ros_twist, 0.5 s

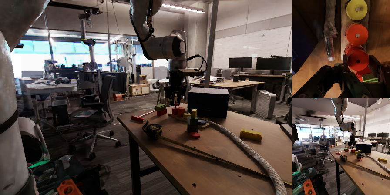R 664 170 71, -1 -1 -100, -99 14 1, 36. Camera 65 -296 269, 64 74 -22, 76 -65 -2

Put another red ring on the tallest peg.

twist: {linear: {x: 0.001, y: 0.000, z: -0.010}, angular: {x: 0.00, y: 0.00, z: 0.00}}
gripper: {position: 0.000}
